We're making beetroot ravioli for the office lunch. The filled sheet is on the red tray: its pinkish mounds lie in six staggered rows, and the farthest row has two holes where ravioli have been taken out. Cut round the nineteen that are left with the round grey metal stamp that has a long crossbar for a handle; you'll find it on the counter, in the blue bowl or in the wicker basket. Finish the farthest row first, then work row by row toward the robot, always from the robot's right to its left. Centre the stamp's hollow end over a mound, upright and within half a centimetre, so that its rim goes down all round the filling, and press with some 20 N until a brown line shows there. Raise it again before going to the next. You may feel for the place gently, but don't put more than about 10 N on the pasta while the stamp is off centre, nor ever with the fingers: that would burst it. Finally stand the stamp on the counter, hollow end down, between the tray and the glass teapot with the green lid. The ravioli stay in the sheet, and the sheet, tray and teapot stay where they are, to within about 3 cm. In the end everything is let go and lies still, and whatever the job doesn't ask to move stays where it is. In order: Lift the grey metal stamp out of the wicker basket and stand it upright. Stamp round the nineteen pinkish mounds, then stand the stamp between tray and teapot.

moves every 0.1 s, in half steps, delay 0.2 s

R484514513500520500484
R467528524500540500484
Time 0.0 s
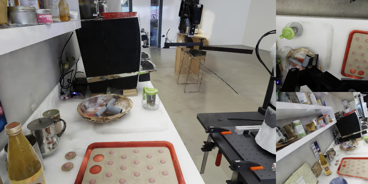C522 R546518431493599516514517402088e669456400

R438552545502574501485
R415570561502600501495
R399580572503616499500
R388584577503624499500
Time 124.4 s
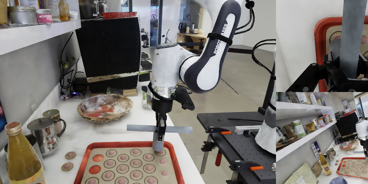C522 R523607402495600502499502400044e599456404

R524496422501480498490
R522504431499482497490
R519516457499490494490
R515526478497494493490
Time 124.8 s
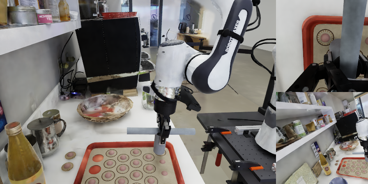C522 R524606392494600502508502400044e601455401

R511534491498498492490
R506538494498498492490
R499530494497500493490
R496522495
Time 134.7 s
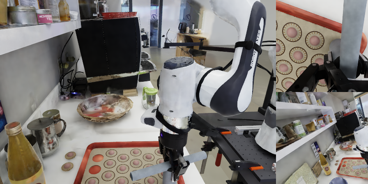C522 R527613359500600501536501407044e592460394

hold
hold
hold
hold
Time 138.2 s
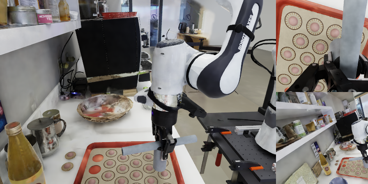C522 R520603377497600500528501404044e600456399

R495492646498508499490
R493490643498508499490
R487488641499508502490
R481488639499508502490
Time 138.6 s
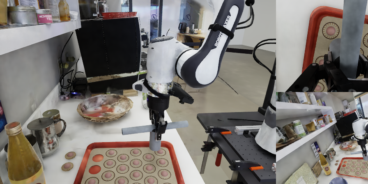C522 R519604399498600501522502403044e601456404

R477490639499508502490
R474496639497508501490
R472502638496508499490
R471506637494508498490
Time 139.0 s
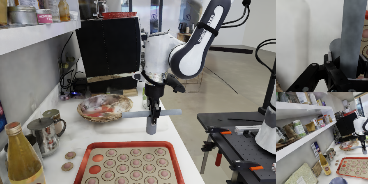C522 R517602422496600503516504401044e601456410

R471510637495508497490
R474524610495506497490
R477536584495504497490
R484546542493500496490
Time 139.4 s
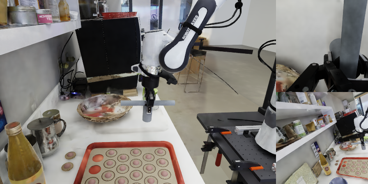C522 R513602447494600504509505401044e598459417

R487548513492498494490
R488546497493496493490
R488542492493496493490
R490538493494496494490
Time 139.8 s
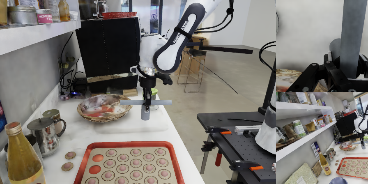C522 R512608453496600503507503400044e593463422

R493534493494496494490
R494530494496496495490
R494526494496496495490
R496520495496496495490
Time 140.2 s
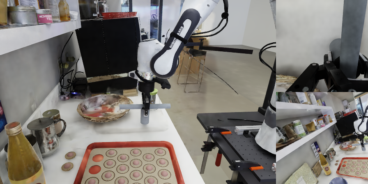C522 R511612453498600502507502400044e590466424

R496516495498496496490
R496514495
R498512496
R498508496
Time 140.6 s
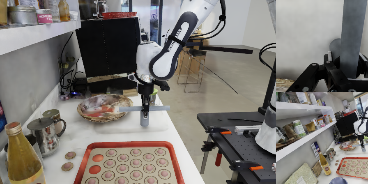C522 R511615453499600501507501400044e589468425

R498506496
R499504494
R499504494
R499504494
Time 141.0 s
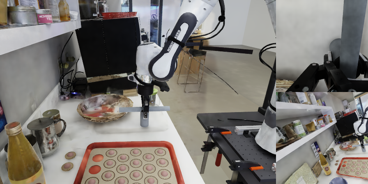C522 R511615453499600501507501400044e588468425

R499504494
R499504494
R501502496
hold
hold
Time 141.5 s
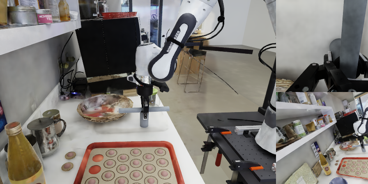C522 R510616453500600501509501400044e587468425

R501502498
R501506498
R501506498
R501506498
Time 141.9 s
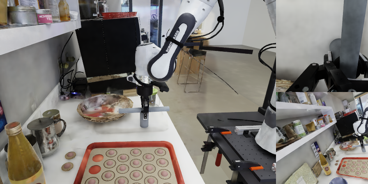C522 R510616453500600500509500400044e587469425

R501506498498500499526
R501506498498500499526
R501506498498500499526
R501506498498500499520
R504508498498500499512
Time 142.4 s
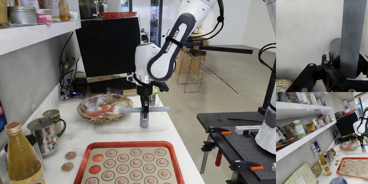C522 R510616453500600500509500400054e587469425

R504506498
R501504498
hold
hold
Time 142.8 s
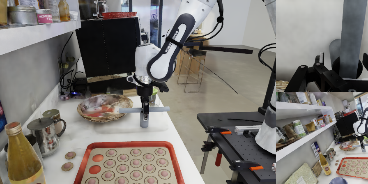C522 R510617453501600500509500400070e587469425

hold
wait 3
R502488501501500503518
R502476501501500503518
R502450504504500505516
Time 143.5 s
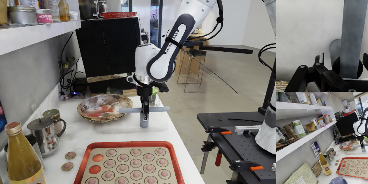C522 R510617453501600500509500400072e587469425

R504424505506500509507
R508398506508500510500
R518382502509500511500
R526384498509500511500
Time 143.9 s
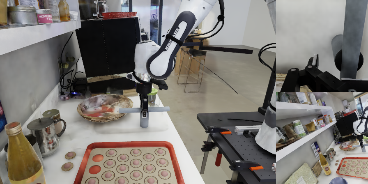C522 R508612454498600501509501400089e589467424

R529392496508500510500
R532426492506500506500
R530456491
R528482490
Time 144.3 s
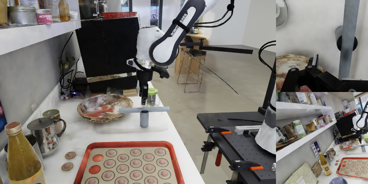C522 R507595456492600506509506401089e597460419

R523494491
R520498492
R516496494
R513494495
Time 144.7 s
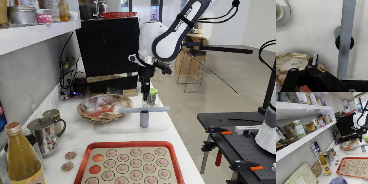C522 R509594455492599506509507401089e600458417

R509492497
R504492498
R500496500
hold
